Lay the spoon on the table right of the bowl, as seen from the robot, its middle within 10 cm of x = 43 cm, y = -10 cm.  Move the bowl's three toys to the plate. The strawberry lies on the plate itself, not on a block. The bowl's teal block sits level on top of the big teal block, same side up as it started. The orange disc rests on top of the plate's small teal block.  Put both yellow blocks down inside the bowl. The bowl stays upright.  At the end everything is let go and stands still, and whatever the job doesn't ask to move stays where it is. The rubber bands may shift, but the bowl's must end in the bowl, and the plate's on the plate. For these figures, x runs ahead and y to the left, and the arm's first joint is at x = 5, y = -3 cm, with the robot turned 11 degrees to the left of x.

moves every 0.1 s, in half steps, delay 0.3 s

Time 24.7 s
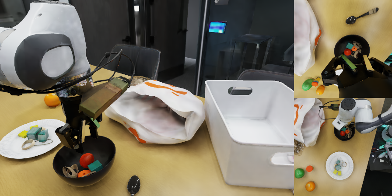C527 R456587351499600508460507409054e422474242

R501510506488490497500
R499512507488488497500
R497512508490490498500
R499512507490492498500
R500514504490492498500
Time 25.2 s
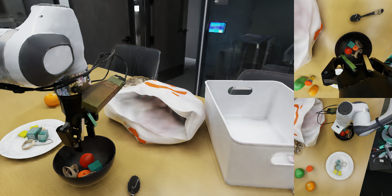C527 R454589353499600505470505405054e422474246

R502512504490494498500
R503508503493496499500
R503506503493498499500
R504504505493500499500
R504502505493500499500
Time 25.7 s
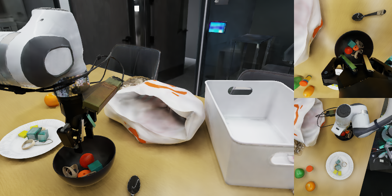C527 R453590354500600503475503403054e422474249

R503502503493500499500
R503502501493500499500
hold
hold
hold
